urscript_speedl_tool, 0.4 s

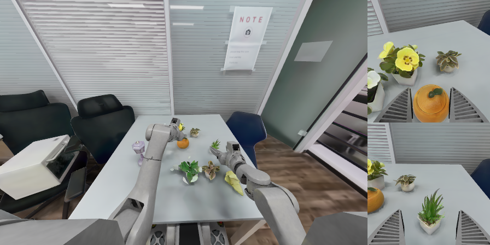R 228 507 497, -6 42 91, 100 1 6, 99. L -19 492 613, 24 62 74, 95 0 -31, 68. Base. Camera 632, 0 53 85, 100 0 0

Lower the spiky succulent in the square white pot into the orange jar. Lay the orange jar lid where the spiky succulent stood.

speedl(in_tool([-0.018, 0.004, 0.045, -0.02, -0.03, -0.01]), a=5) # right
rq_move(60) # right
speedl(in_tool([-0.007, -0.001, 0.022, 0.00, -0.02, -0.01]), a=5) # left
rq_move(128) # left
set_base([0.000, 0.000, 0.000])
